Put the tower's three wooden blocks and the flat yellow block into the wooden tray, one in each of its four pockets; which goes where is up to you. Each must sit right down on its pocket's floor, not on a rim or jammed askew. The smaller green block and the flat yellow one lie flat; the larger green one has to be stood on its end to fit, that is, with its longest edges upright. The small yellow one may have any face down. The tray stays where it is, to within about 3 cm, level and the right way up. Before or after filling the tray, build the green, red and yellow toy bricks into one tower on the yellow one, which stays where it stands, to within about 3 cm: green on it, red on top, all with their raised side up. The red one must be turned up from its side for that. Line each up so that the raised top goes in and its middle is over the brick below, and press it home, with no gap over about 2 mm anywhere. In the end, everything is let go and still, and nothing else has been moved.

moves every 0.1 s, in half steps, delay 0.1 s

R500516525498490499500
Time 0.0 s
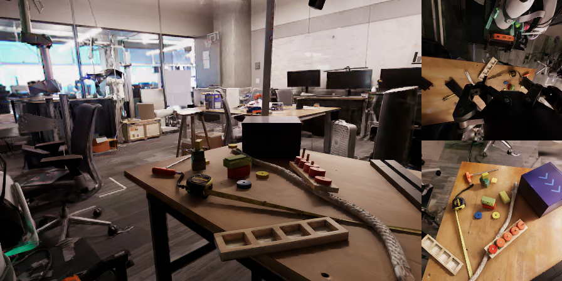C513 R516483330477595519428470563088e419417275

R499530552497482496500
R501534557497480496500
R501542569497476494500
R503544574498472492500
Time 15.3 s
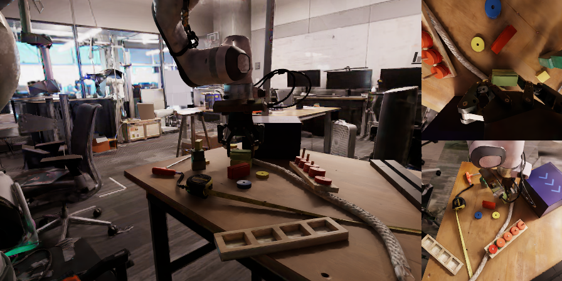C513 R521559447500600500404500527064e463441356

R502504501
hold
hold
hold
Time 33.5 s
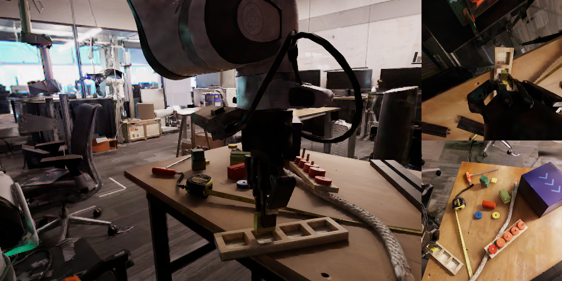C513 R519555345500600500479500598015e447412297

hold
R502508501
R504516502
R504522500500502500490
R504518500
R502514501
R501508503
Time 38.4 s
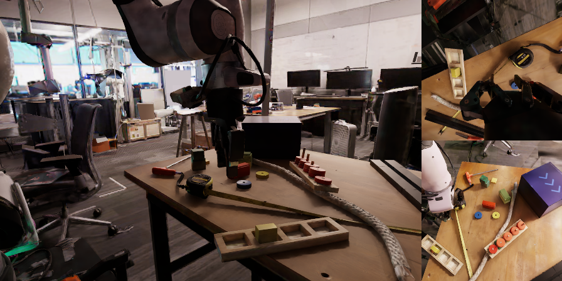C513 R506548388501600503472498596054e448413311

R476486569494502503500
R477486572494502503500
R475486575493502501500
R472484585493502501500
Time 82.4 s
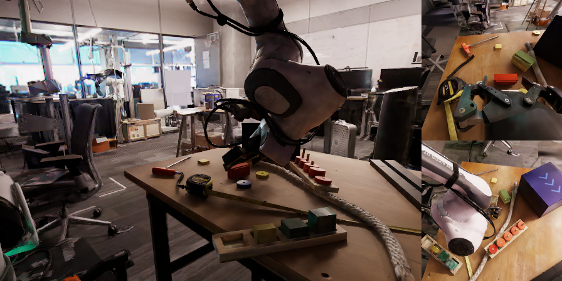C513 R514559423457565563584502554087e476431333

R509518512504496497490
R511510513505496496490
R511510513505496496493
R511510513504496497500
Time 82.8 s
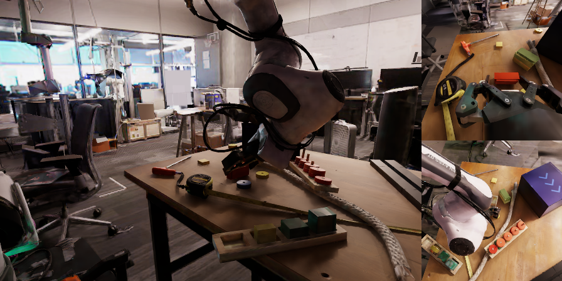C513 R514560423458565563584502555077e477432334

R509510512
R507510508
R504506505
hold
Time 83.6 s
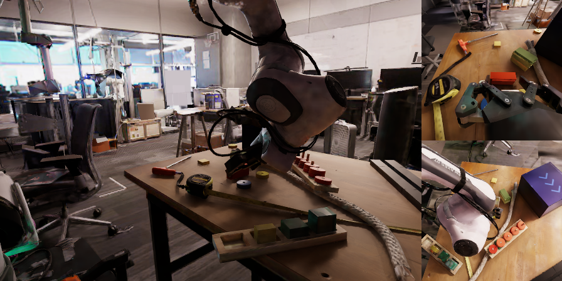C513 R516562425457564564583500556074e479434335

R496498495500500500460
R496498495500500500460
R496498495500500500460
R496498495500500500460
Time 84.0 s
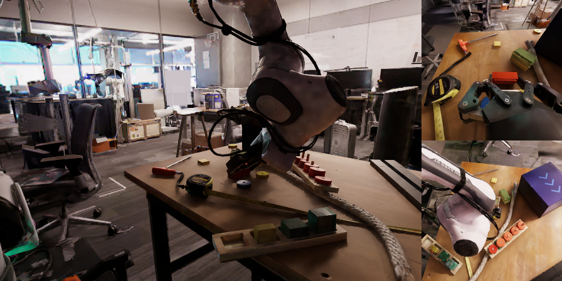C513 R516562425457564564583500555064e479434335

R496498495500500500460
R496498495
R496498495
R496498495
R495498497
R496474498498498499490
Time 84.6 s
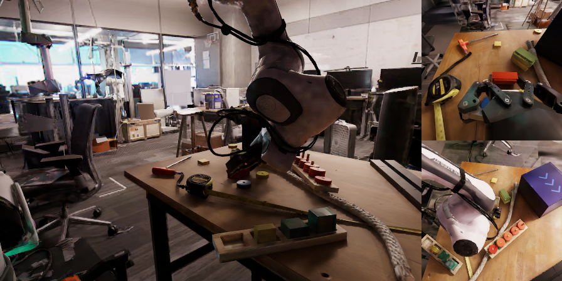C513 R516562425457564564583500556064e478434335

R500450500496496498490
R501426503490484493490
R498410504483472489490
R495418509478464486490
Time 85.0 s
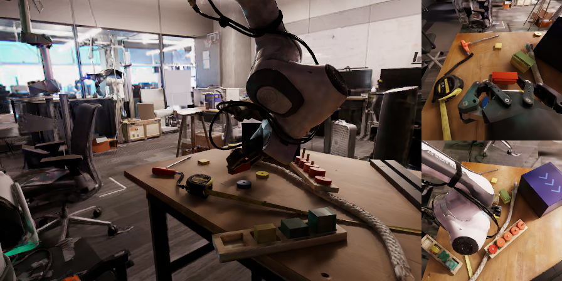C513 R516555424456568559579498561064e476431333

R499436515476460485490
R503460515475458482490
R508478515474458481490
R510488515475458480490
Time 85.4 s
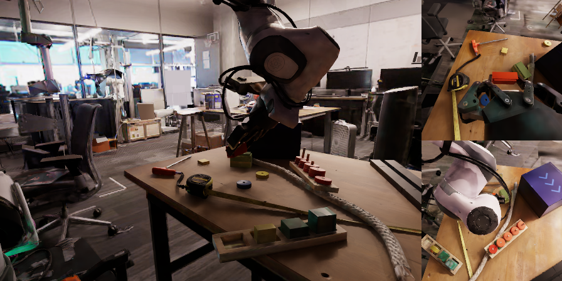C513 R514546426453578542564496577064e472428333

R514494517475456480490
R516498520477456479490
R518502521478456477490
R520506522479458475490
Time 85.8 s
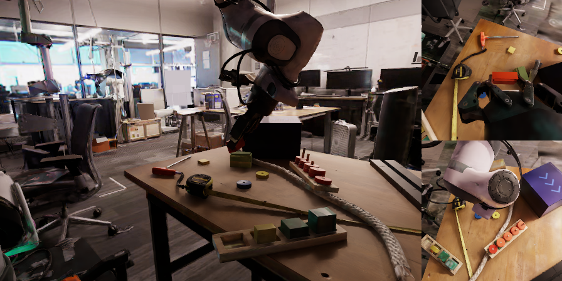C513 R514544427457587525544496590064e470429336

R519506519480458473490
R519504519483456473490
R519504519484454471490
R519504519487454470490
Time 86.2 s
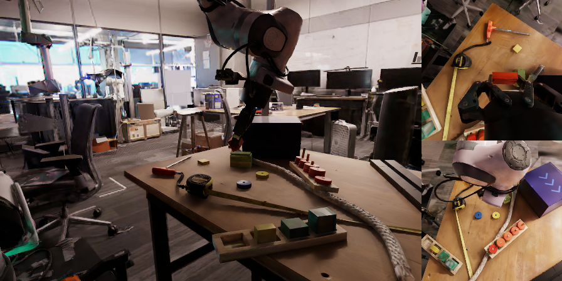C513 R515543430466594511523497597064e468431340

R520504518489454469490
R522504519492454468490
R524504522495454468490
R525504525498454465490
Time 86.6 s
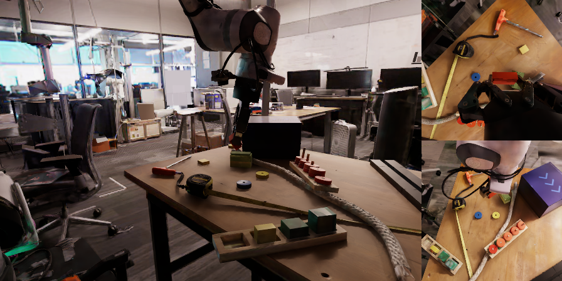C513 R515543432479598501500499600064e466431342

R525502525500454466490
R523500521503454465490
R518500517505454466490
R517498511507454465490
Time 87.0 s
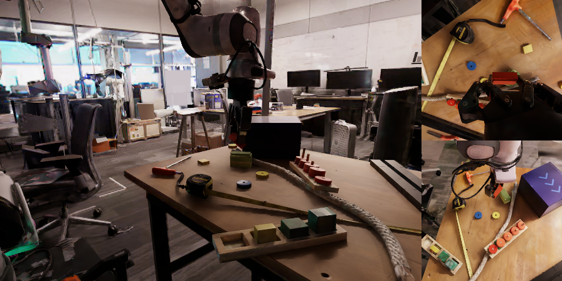C513 R517544436495600500476499597064e463430343

R513494509509454466490
R512492507511454467490
R511490508512454470490
R510490507512454470490
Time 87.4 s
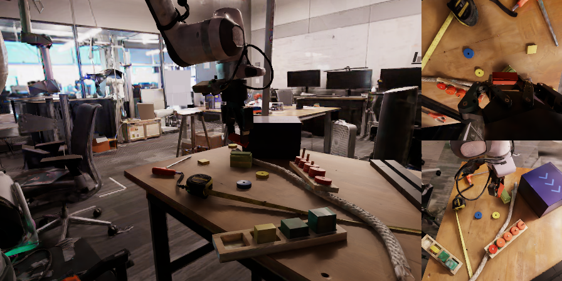C513 R519544439510599507454498589064e460428341

R511490508514454469490
R509490509516454470490
R509492509517454473490
R507492508519454474490
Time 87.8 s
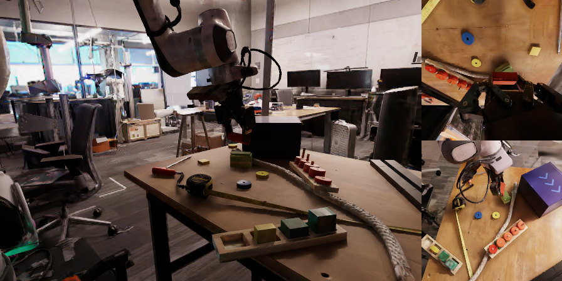C513 R519543442520596519435498576064e458426339

R509492509520454475490
R509494509522454476490
R510496510523454478490
R510500510524454481490
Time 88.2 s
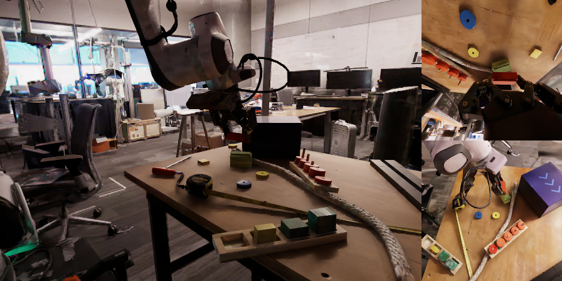C513 R520543444524590536419498559064e459425336

R509502514524454481490
R507510517525454484490
R507520520525456486490
R510520519521468491490
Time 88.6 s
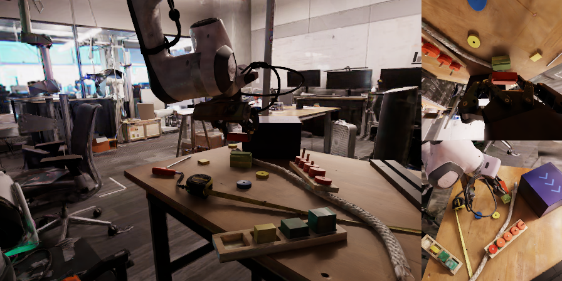C513 R519543445521582553407500538064e465426334

R513524518514480494490
R510524519509486496490
R504522522508490498490
R502522522508490498490
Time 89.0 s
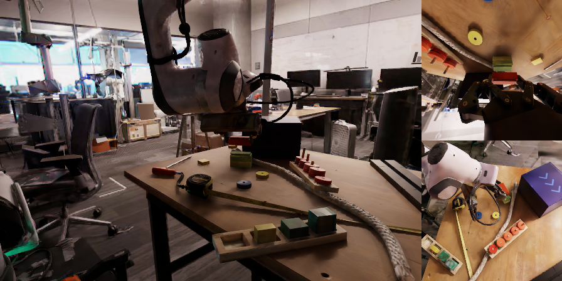C513 R520546445518579559405500530064e472428333

R506524519506492497490
R509524516505492498490
R510520515504494497490
R513512514
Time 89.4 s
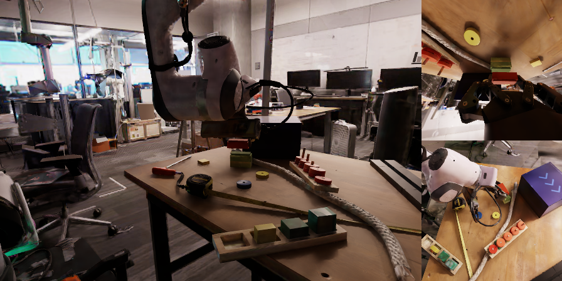C513 R519548446517578561404500527064e474430334

R513508514
R512506516
R512506516
R513506514
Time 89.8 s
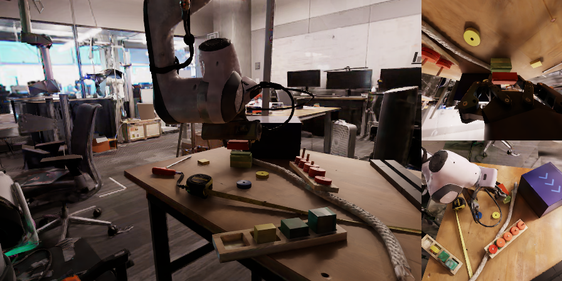C513 R519549446517577561403500526064e475431334

R512506511
R510504507
R505502503
hold
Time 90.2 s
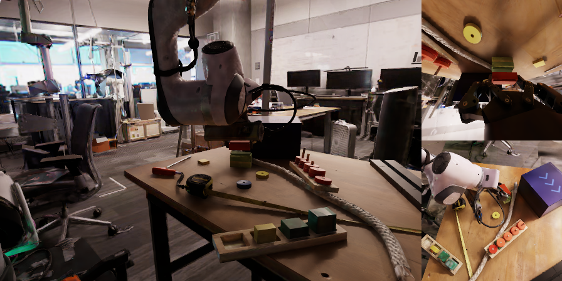C513 R521549448517577562403500526064e476432335

hold
hold
hold
hold
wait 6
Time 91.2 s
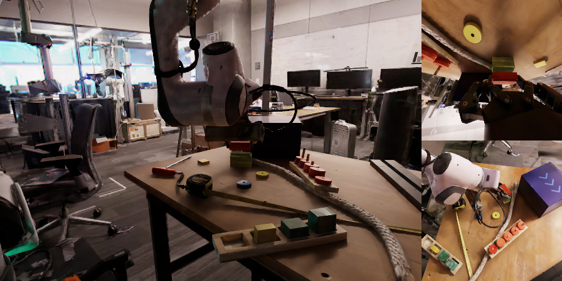C513 R521549448517576562403501525064e476432335

R499498497
R499498497
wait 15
R502502501
R504502502
R504506502
R503508504
R503510504
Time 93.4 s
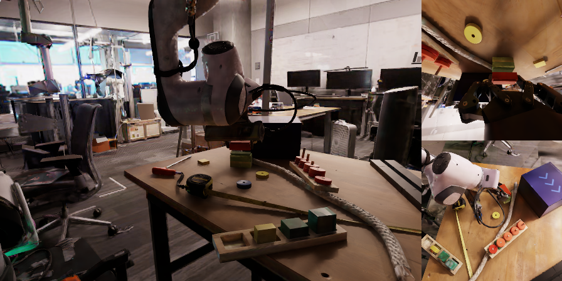C513 R521549447517577562403501526064e476432335

R502510505
R502512505
R502512505
R502512505
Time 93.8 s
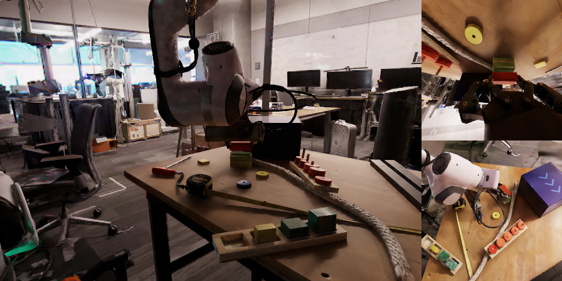C513 R521550447517577562403501526064e476432335

R502512505
R501512507
R501512507
R501510507
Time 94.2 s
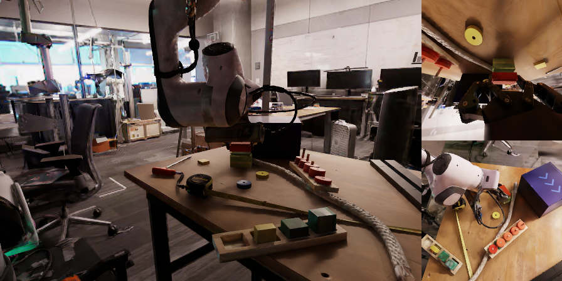C513 R521551447517577561403501526064e476432336

R502504508
R505502507
R505500507
R507498508
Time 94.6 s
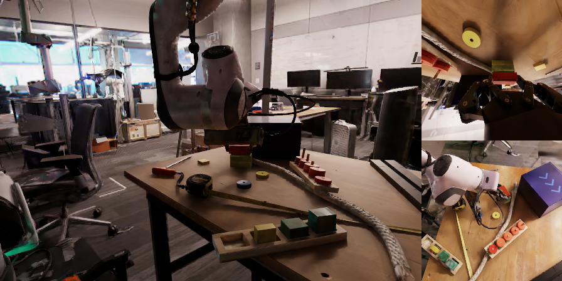C513 R521552447517577562403500526064e476433336

R505500507
R504500505
hold
R500502500
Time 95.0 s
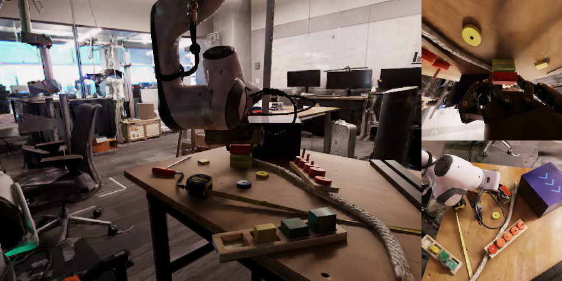C513 R521552448517577562403500526064e477434337

hold
hold
R498502499
hold
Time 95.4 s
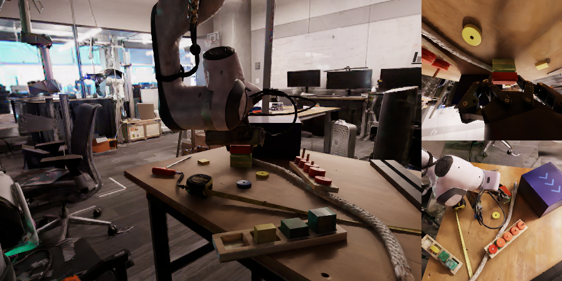C513 R521552448517577562403500526064e477434337

hold
R501502498
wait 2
R500502500
hold
R498502499
R497510496499500502490
R497518494
R494528490495500504490
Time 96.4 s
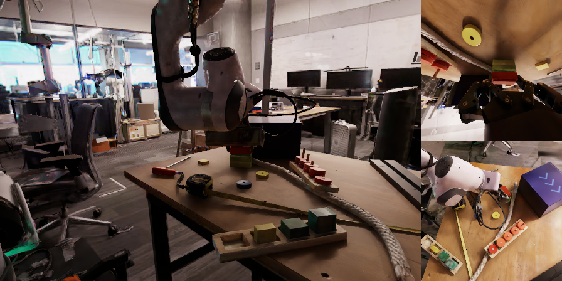C513 R521552448517576562403500526064e477434337

R491540486494500506490
R490552481492500507490
R487564477491500509490
R487562477491500509490
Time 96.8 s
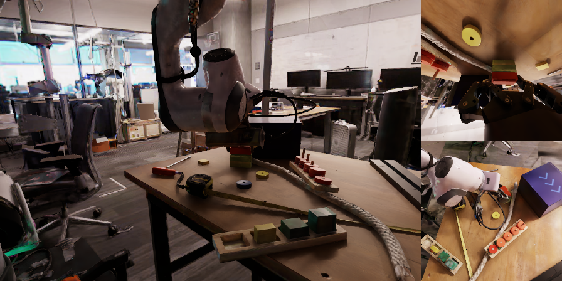C513 R521553448517576563403500526064e477434337

R489556478492500507490
R491538484493500505490
R494518490494500503490
R497510494496500503490
R497500496
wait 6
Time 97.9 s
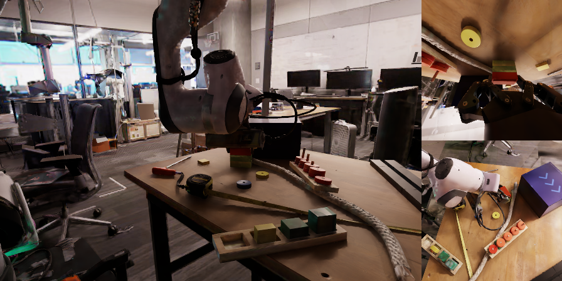C513 R521553448516576563403499526064e478435337

hold
R497502496
R497502496
R497502496
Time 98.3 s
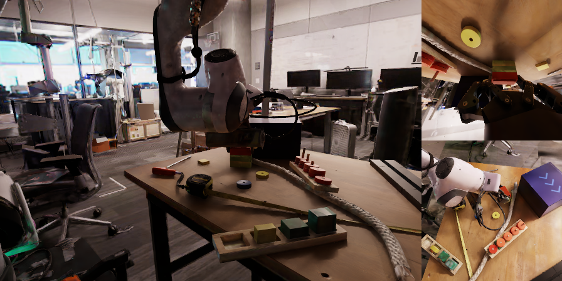C513 R521553448516577562403499526064e478435337

R497502496
hold
hold
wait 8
R499500497501500498516
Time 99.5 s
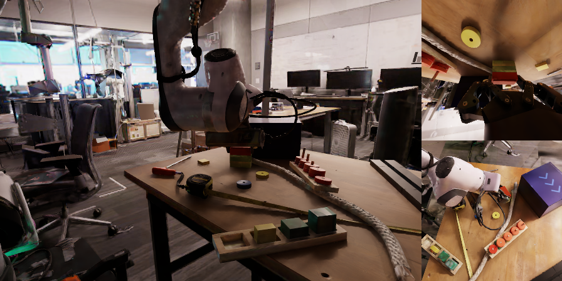C513 R521553448516577562403499526064e478434337

R499500497501500498516
R500500500501500498516
R503496504501500498509
R507490508
